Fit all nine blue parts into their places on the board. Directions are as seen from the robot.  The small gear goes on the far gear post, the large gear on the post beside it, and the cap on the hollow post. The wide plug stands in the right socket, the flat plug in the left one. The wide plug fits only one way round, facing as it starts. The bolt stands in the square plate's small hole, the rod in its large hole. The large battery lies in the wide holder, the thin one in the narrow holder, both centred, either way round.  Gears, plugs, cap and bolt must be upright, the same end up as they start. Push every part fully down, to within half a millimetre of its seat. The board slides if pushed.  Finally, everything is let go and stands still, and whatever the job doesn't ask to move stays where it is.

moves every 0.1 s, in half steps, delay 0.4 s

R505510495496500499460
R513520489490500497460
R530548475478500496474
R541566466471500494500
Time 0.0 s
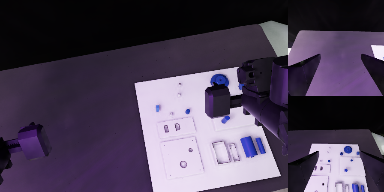C566 R549620313485565574598501519087 L428622286486567573598497521086

R557590454458502493510
R567602446453502491500
R570608443449502490500
R568608442449500490500
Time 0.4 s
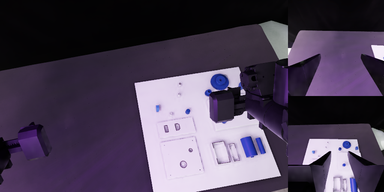C566 R555629309487575565598501518049 L428622286486567573598497521086

R562598449447500489500
R555590453445502489500
R541582466465502492500
R534580476487500496500
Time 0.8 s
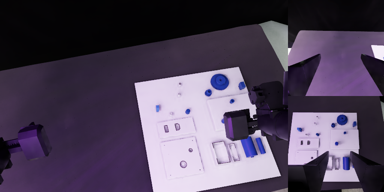C566 R568649298493593536599501517045 L428622286486567573598497521086

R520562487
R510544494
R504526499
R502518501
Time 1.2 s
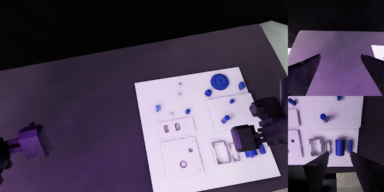C566 R578666289498599511599500516045 L428622286486567573598497521086

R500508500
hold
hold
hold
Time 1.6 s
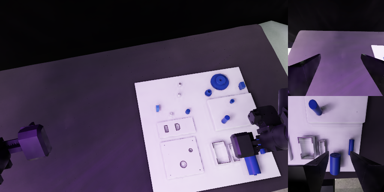C566 R579673289498599511599500517045 L428622286486567573598497521086

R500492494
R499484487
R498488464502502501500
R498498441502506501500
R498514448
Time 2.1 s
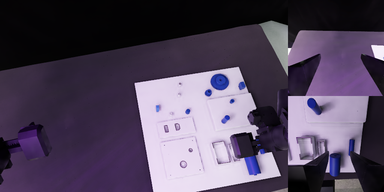C566 R579673288498599512599500517045 L428622286486567573598497521086

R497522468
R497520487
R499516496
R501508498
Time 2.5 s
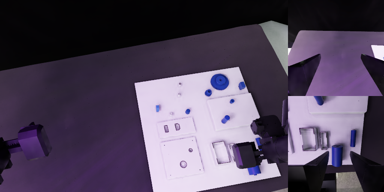C566 R579672279498599512599500514045 L428622286486567573598497521086

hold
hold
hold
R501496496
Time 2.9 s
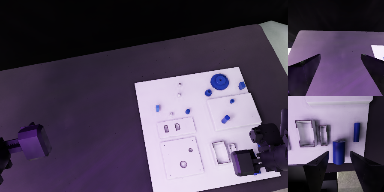C566 R578675277498599512599500514045 L428622286486567573598497521086

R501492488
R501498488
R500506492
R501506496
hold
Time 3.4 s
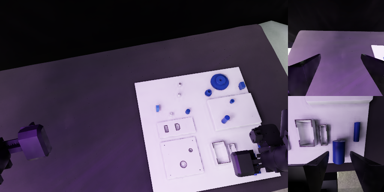C566 R578674277498599513599500514045 L428622286486567573598497521086

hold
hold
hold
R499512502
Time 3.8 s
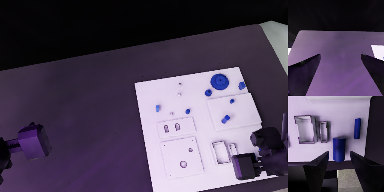C566 R579675275498599512599500514045 L428622286486567573598497521086

R499520504498500501500
R499528504
R499530502
R500524500
R500516500
R500508500500500500495
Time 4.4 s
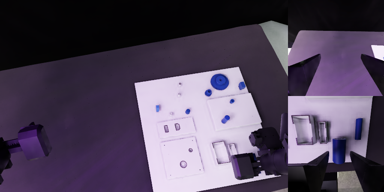C566 R578678276498599512599501514045 L428622286486567573598497521086

R500504500500500500495
R500502500500500500460
R500500500500500500464
R501500498500500500471
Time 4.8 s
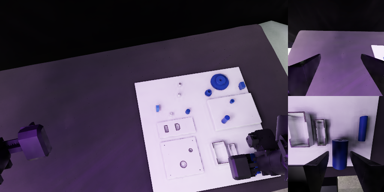C566 R578682276498599512599501514043 L428622286486567573598497521086

R500500500500500500472
R500500500500500500472
R500500500500500500472
R500490500
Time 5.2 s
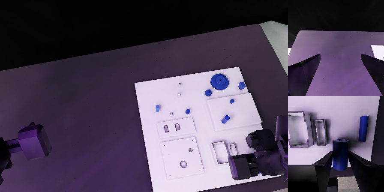C566 R578682276498599512599501514029 L428622286486567573598497521086

R500482500
R488462507
R474448511
R437458526500498500490
R407476536500496500490
R411494535
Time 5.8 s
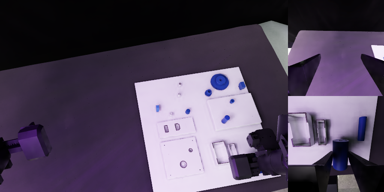C566 R578678276498599512599501515029 L428622286486567573598497521086

R430504528501498502490
R458512517
R474512511
R490512507
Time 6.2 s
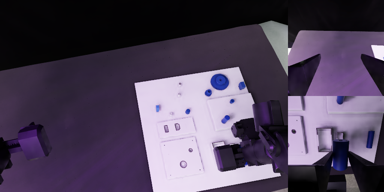C566 R562672282497599512599501516029 L428622286486567573598497521086

R495512503
R498506501
hold
hold
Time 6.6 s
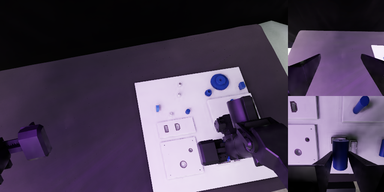C566 R556675285497599512598501517029 L428622286486567573598497521086

hold
hold
R502504501
R502506501
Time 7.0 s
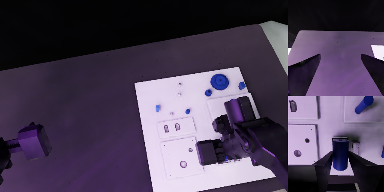C566 R556676285497599512599501517029 L428622286486567573598497521086

R501508498
R501504498
R500504500
R500506500
R500506500
R501506498
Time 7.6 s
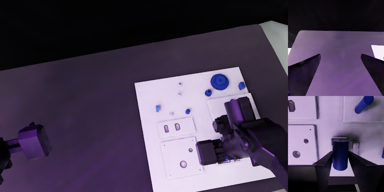C566 R556677285497599512599501517029 L428622286486567573598497521086

R501508498
R498510499
R500508500
R501508498
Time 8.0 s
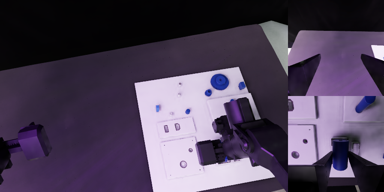C566 R556678285497599512599501517029 L428622286486567573598497521086

R501510498
R500510500
R500508500
R500506500
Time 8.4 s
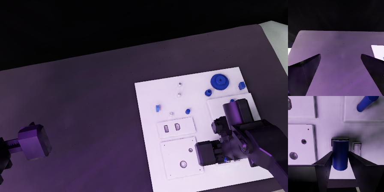C566 R556679285497599512599501517029 L428622286486567573598497521086

R501504498
hold
hold
hold
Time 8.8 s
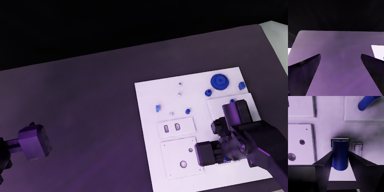C566 R556681285497599512599501517029 L428622286486567573598497521086

hold
R500500500498500499515
R500500500498500499515
R500500500500500500514
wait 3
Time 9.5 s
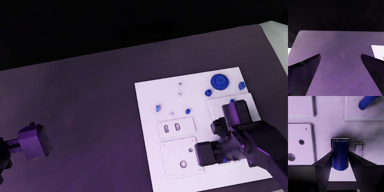C566 R556681285497599511599501517044 L428622286486567573598497521086

hold
hold
R500494500
R500492500
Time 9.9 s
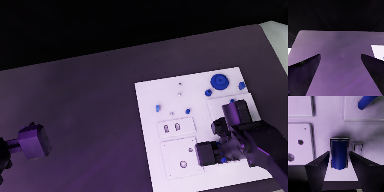C566 R556681285498599512599500517043 L428622286486567573598497521086

R500490500
R500494500
R500492500
R500492500
R500490500
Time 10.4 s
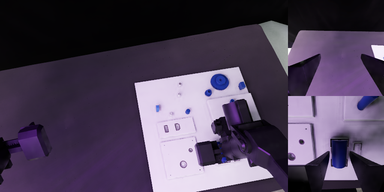C566 R556680285498599511599500517043 L428622286486567573598497521086

R500490500
R500490500
R500492500500500500491
R502492501500500500491
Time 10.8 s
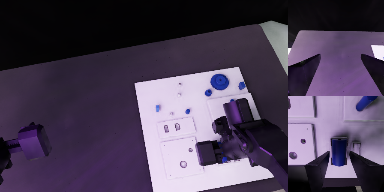C566 R556678285498599511599500517043 L428622286486567573598497521086

R502494501
R502498501500498500471
R500500500500500500464
R500500500500500500481
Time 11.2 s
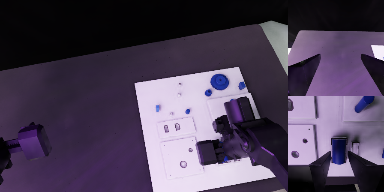C566 R556677285498599511599500517029 L428622286486567573598497521086

R500502500
R500504500
R500506500
R500508500
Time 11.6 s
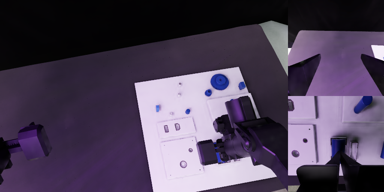C566 R557676285498599511599500517000 L428622286486567573598497521086

R500506500
R501504498
R500500500
R500500500
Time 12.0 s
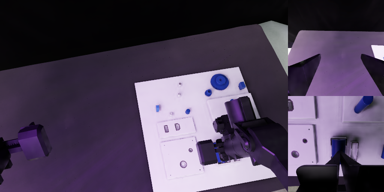C566 R557677285498599512599500517000 L428622286486567573598497521086

hold
hold
hold
R502492499
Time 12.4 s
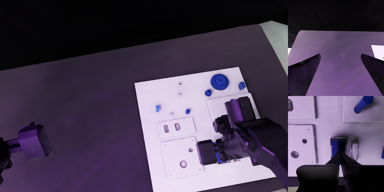C566 R557677285498599512599500517000 L428622286486567573598497521086

R506482500
R538478506500500500527
R567478513501500498527
R605488517501500498522
R623494520
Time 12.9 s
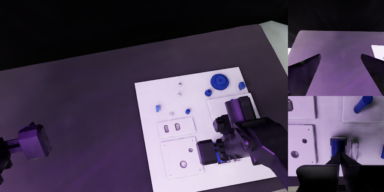C566 R557676285498599511599500517000 L428622286486567573598497521086

R612510517498500499500
R587520516
R551526510
R528526506
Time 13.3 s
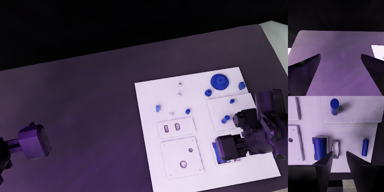C566 R576673288498599511599501517027 L428622286486567573598497521086

R508522502
R502518501
R502508501
hold
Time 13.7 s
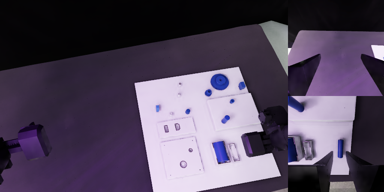C566 R588678290497599510599501517027 L428622286486567573598497521086

hold
hold
R499510502501500498500
R499520502
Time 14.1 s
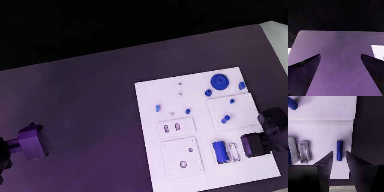C566 R588680290497599510599501517027 L428622286486567573598497521086

R500520500
R502516501
R502510501500500500495
R500504500500500500495
R500500500500500500476
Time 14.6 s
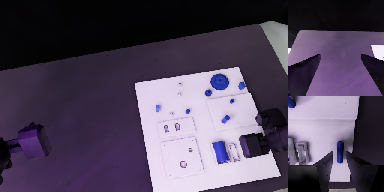C566 R588683290498599510598500517027 L428622286486567573598497521086

R500500500500500500482
R500500500500500500488
R500500500500500500489
R500500500500500500489
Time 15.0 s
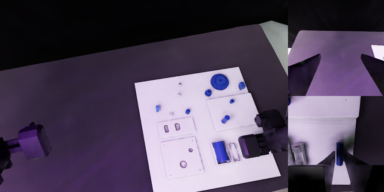C566 R588684290498599510599500517013 L428622286486567573598497521086

hold
R500488500
R498476501
R468464495
R435460486
R410478479
R405496477
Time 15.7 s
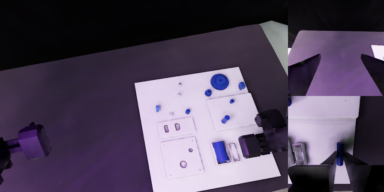C566 R588682290498599510599501517012 L428622286486567573598497521086

R428510482
R455512490
R481514495
R490512499
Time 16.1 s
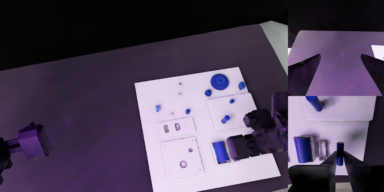C566 R573677287498599510598500517012 L428622286486567573598497521086

R498506499
hold
hold
hold
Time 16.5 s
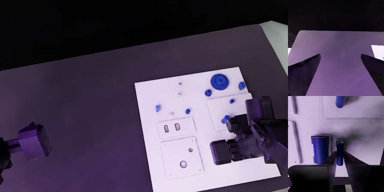C566 R567680285499599510599500517012 L428622286486567573598497521086

R500502500499498502490
R502506501
R502506499
R500504500
R500504500
